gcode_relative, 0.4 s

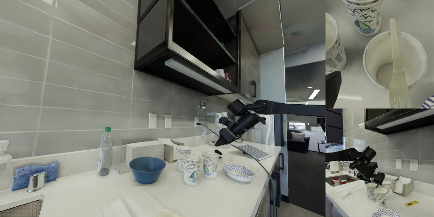R 457 -46 180, 69 6 -72, 9 -100 0, 86. Camera 225 553 294, 75 -66 8, -66 -75 6

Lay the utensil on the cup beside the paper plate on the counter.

G91 G1 X7.6 Y-7.6 Z-13.5 A0.2 B0.2 C0.4 S86.0
